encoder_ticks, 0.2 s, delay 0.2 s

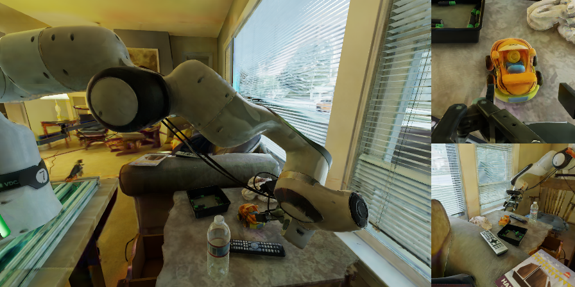R joints -16 82 2 -51 47 103 46, 683 11 92, -9 79 -61, 99 11 1, 74. Camera 362 -472 520, 24 93 -28, 97 -25 2
1867,2978,2070,1472,2578,3214,2569,74

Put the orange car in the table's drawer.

1879,2978,2080,1445,2581,3245,2560,74
